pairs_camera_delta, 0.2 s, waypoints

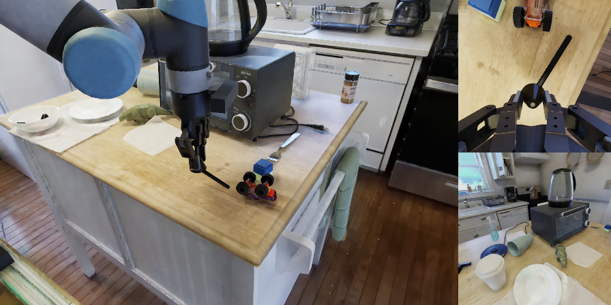R -66 10 605, 2 84 55, -27 53 -80, 27. Camera 419, -2 -84 -55

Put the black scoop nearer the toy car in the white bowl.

position x=-14 y=-20 z=+2 rotation rx=+0.1 ry=+0.1 rz=-0.4 grip=-27
